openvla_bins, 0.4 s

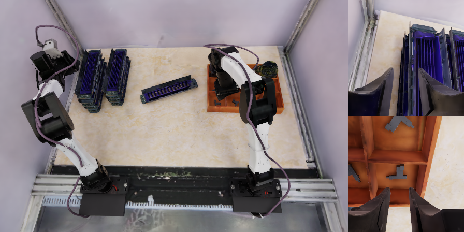R 218 -94 1038, 34 47 81, -1 87 -50, 27. L -465 -249 1045, 7 -69 72, 95 -18 -26, 36. Camera 956, -6 -48 -88

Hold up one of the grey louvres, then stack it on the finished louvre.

132 138 145 125 131 126 77 129 135 139 128 128 128 105
